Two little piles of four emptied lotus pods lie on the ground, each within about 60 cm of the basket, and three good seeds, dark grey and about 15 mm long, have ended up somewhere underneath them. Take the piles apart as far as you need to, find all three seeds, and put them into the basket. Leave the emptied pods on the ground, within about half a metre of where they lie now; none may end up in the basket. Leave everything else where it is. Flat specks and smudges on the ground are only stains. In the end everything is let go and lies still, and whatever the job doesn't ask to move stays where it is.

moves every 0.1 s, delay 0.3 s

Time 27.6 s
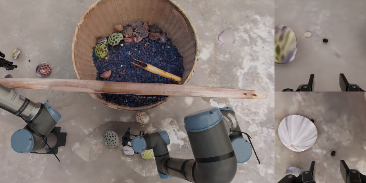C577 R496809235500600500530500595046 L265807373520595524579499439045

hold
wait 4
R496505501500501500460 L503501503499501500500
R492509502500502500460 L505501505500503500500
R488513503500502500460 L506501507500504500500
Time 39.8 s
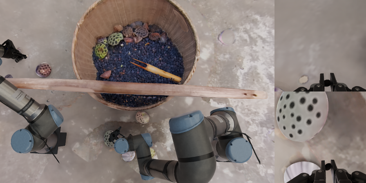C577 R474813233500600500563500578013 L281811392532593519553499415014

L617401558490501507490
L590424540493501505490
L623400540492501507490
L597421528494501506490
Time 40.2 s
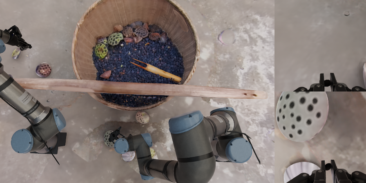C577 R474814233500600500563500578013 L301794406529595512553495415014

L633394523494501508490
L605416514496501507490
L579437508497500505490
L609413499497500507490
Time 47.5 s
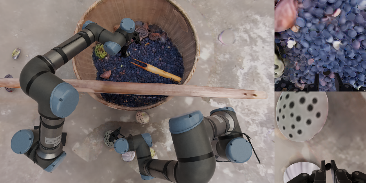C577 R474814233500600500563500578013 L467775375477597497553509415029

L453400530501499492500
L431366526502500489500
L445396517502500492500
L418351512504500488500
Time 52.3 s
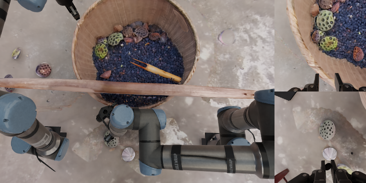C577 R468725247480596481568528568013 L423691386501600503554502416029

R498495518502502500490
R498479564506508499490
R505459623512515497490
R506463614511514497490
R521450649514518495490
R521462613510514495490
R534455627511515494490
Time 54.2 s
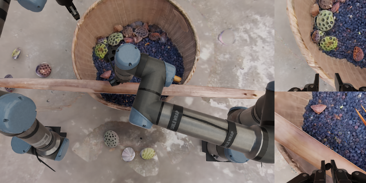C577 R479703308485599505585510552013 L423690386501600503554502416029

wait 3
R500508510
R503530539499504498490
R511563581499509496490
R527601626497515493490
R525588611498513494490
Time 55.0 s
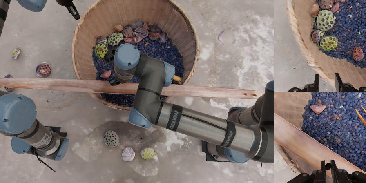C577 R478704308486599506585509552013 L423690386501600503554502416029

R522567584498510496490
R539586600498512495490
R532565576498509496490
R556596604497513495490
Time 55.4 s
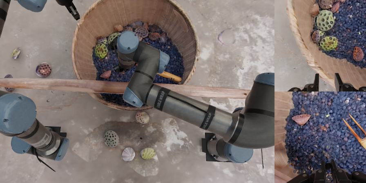C577 R482722331491599505590506543013 L423690386501600503554502416029

R547577581497511496490
R567597595496513495490
R554574571497510497490
R564582573497511496490
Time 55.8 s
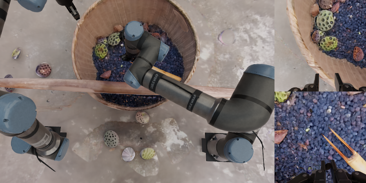C577 R491740352495600504593503535013 L423690386501600503554502416029

R558570560497509497490
R544552544498507498490
R530534529499504499490
R517519516
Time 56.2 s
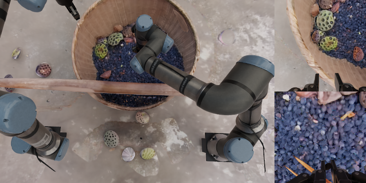C577 R504760371499600501596501526013 L423690386501600503554502416029

R509509508
R504504505
R503502502
R502501501
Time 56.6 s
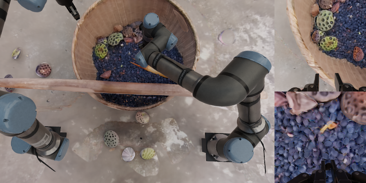C577 R513770379500600500598500522013 L423690386501600503554502416029

hold
hold
hold
hold
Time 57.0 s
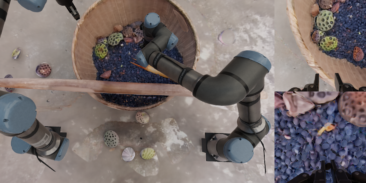C577 R514771380500600500598500522013 L423690386501600503554502416029

hold
R499497500500500500519
R499495500500500500519
R499495500500500500519
R499495500500500500519
R498495501500500500510
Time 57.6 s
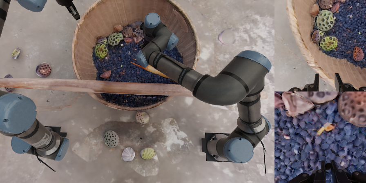C577 R514771380500600500598500522013 L423690386501600503554502416029

R498496501
R498496501
R499497501
R499498500
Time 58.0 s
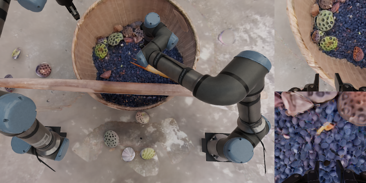C577 R514771380500600500598500522032 L423690386501600503554502416029

R499498500
hold
hold
hold
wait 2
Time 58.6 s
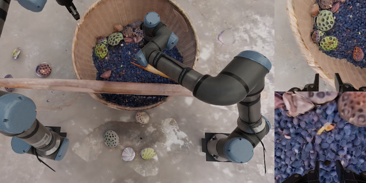C577 R514770380500600500598500522032 L423690386501600503554502416029

hold
R487485487500498500500
R455443450501493501500
R422389396501485501500
R428397403501486501500
R447419421501489501500
R445394387501485501500
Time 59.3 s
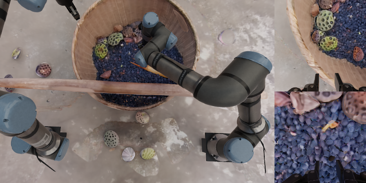C577 R510765376500600500597500524032 L423690386501600503554502416029

R461418410501489501500
R471436428501491500500
R472411394501487501500
R481431416501490501500
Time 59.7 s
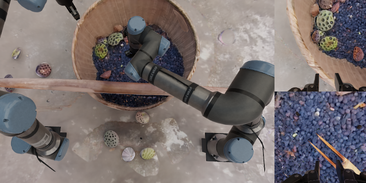C577 R493740353499600501594501535032 L423690386501600503554502416029

R484411388501486501500
R491432413500489501500
R497439420500490501500
R500459445500493500500
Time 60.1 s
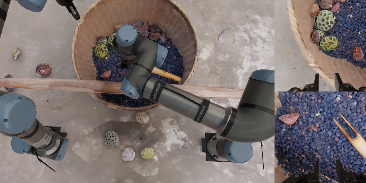C577 R485721331498600502590501544032 L423690386501600503554502416029

R501475465500496500500
R501487481
R501494491
R501497496
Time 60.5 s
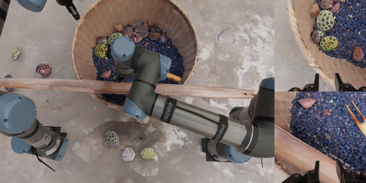C577 R484705311496600502586502551032 L423690386501600503554502416029

R500499498
hold
hold
hold
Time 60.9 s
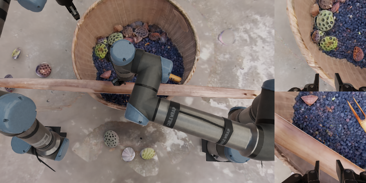C577 R484703308497600502585502552032 L423690386501600503554502416029

hold
R494505488500498501500
R480518455501493503500
R466535409501487506500
R460551364501480510500
R468544381501483508500
R476550364500481510500
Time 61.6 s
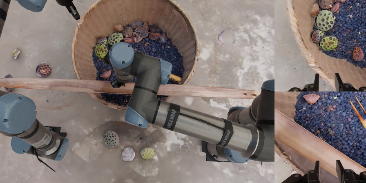C577 R482704304496600502584502554032 L423690386501600503554502416029

R487537400500486507500
R495539396500485507500
R500533412499487506500
R502524435499491505500
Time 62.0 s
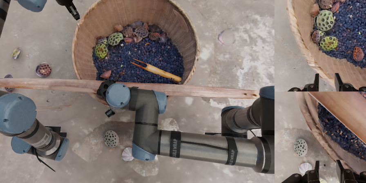C577 R473715274488599502575508566032 L423690386501600503554502416029

R503516458499494503500
R502509477500497502500
R502505488
R501503494
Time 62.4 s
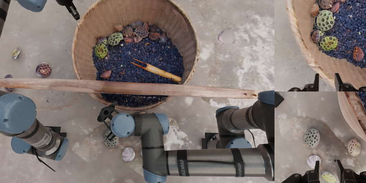C577 R472723253483599500567512573032 L423690386501600503554502416029

R501502498
hold
hold
hold
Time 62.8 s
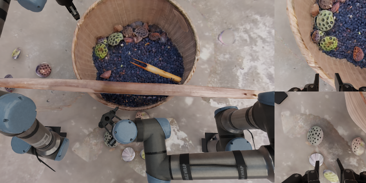C577 R472725249482598500565512575032 L423690386501600503554502416029

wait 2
R498506499
R496526496500499498500
R493556492500499497500
R494592487500498495500
R499624482500497493500
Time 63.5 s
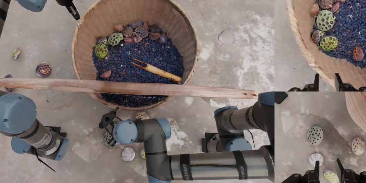C577 R473725248482598500565512575032 L423690386501600503554502416029

R502605485500498494500
R512622483500498493500
R525634483500497493500
R523608487500498494500
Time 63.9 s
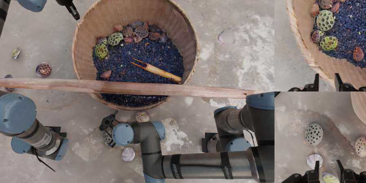C577 R471743246485599500565510576032 L423690386501600503554502416029

R536619487500497493500
R548620488500497493500
R541595491500498494500
R550595492501498494500
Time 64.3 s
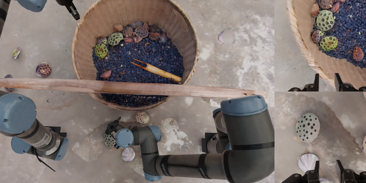C577 R475772242490600499564507577032 L423690386501600503554502416029

R554586494501498494500
R555578496501498494500
R547562498501498495500
R533542499500499496500
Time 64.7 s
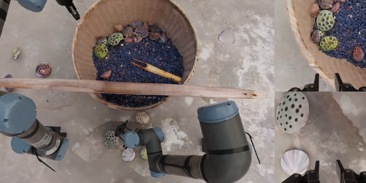C577 R485797240495600499562503578032 L423690386501600503554502416029

R521525499
R511513499
R506507499
R503504499
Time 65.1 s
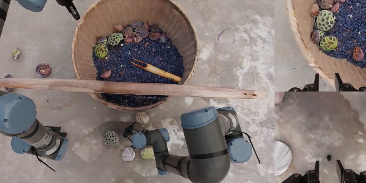C577 R496813239499600500561500579032 L423690386501600503554502416029

R502502499
R501501499
hold
hold
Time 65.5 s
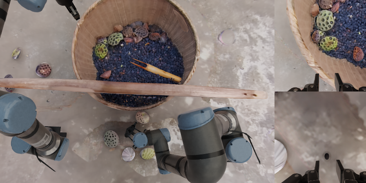C577 R498815239500600500561500579032 L423690386501600503554502416029

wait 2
R500506501
R500512501
R500518501
R499521501
R498523501
R498524501
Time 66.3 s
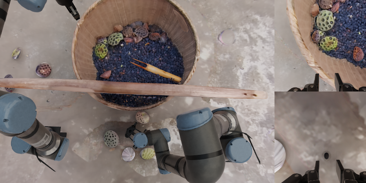C577 R498817239501600500561500579032 L423690386501600503554502416029

R498518501
R498516501
R499514501
R499511501
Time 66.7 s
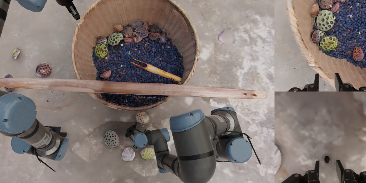C577 R498822239501600500561500579032 L423690386501600503554502416029

R499510501
R498507501
R498506501
R498504501
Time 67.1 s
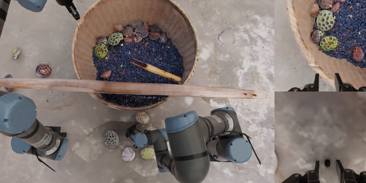C577 R498826239501600500561500579032 L423690386501600503554502416029

R498502501
R498501501500500501468
R499500501500500501468
R499500501500500501468
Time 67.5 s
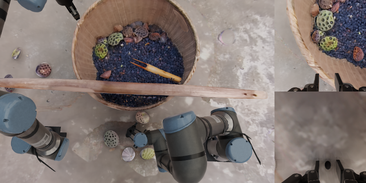C577 R498827239501600500561500579032 L423690386501600503554502416029

hold
R500500501500500500484
R501500500500500500490
R501500500500500500490
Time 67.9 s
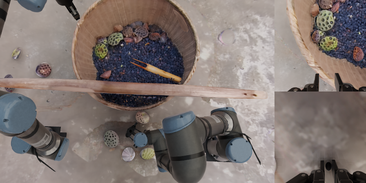C577 R498827239500600500561500579013 L423690386501600503554502416029

R501500500500500500490
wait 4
R500496499
R499493499
R499487500
R499481500
R499478500
R500476500
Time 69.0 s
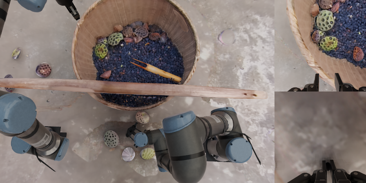C577 R498827239500600500561500579010 L423690386501600503554502416029

R500475500
R500474500
R500474500
R500479500
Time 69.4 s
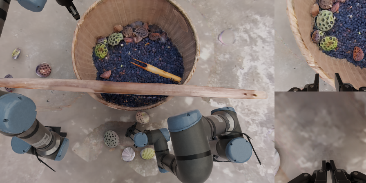C577 R498822239500600500561500579010 L423690386501600503554502416029

R500485500
R500491500
R500495500
R499497499
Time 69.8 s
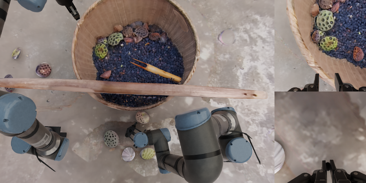C577 R498817239500600500561500579010 L423690386501600503554502416029

hold
hold
hold
hold
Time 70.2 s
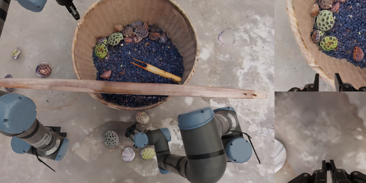C577 R498815239500600500561500579010 L423690386501600503554502416029

hold
R495496500
R485484500500500501490
R470464501500501503490
R454438503500502504490
R442411506500503506490
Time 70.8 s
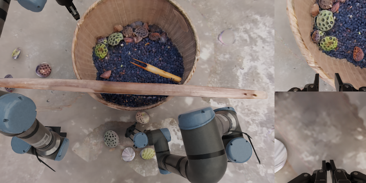C577 R498814239500600500561500579010 L423690386501600503554502416029

R436383509499503507490
R450402509499502506490
R453384512499503507490
R461370515500503508490
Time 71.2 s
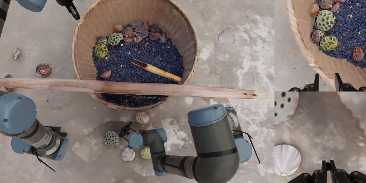C577 R488802239497600500562502578010 L423690386501600503554502416029

R472394513500502506490
R478379516500503507490
R488374518500503507490
R493400515500502505490
